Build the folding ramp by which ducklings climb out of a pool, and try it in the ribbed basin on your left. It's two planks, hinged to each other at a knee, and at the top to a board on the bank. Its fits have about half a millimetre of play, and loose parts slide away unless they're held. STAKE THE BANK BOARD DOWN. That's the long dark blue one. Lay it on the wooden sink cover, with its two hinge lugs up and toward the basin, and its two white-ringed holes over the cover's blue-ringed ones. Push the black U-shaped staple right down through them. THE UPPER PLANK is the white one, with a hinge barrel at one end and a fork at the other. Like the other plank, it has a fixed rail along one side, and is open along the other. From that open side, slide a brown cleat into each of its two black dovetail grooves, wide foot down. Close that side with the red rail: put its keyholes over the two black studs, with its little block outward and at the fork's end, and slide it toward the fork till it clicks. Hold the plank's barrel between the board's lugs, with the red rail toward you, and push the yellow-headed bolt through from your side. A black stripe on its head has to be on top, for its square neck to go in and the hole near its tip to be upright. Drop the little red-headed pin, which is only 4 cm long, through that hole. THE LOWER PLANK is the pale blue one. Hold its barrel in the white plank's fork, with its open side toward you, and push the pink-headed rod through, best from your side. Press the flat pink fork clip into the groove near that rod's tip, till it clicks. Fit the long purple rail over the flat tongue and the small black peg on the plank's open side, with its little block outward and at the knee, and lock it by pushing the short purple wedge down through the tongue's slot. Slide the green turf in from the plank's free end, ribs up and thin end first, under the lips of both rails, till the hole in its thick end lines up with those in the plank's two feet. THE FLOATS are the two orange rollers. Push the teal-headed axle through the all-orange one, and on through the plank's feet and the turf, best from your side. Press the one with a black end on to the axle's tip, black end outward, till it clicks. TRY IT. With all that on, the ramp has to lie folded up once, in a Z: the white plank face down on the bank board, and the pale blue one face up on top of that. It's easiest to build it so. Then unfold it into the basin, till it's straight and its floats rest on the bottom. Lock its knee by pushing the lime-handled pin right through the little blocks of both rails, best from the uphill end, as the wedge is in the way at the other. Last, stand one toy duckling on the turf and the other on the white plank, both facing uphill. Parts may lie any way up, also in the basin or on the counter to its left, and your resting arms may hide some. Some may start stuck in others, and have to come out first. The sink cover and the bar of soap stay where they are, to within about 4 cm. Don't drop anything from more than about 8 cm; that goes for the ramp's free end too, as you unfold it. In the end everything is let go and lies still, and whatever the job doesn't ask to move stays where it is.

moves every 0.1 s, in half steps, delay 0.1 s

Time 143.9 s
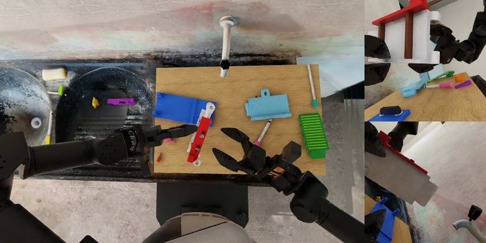C581 R512677262415489552528575560092e625650174 L503680270598500518495596529006e391613233

R467488488449496548500e466542467
R470478486458494545500e468536470
R479472489469496536500e473528476
R489478494483498522500e484516484
R496490497495498509500e493506493
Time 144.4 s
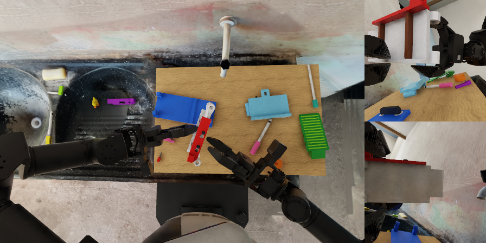C581 R506673259418479554495595531092e618658168 L503680270598500518495596529006e391613233

hold
hold
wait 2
R495500505
R491498507
R489498509
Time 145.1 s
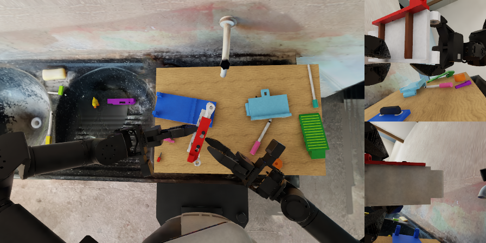C581 R505672260419478554494595531092e617660167 L503680270598500518495596529006e391613233

R489500507498500500500
R489500507
R489496505
R492496503
R494498503
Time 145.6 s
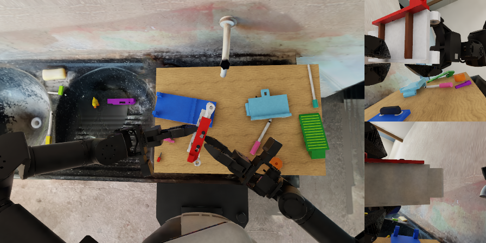C581 R503672261419478554494595530092e615662168 L503680270598500518495596529006e391613233

R494498503498498500500
R494500503
R494498503
R494498501
R494500501
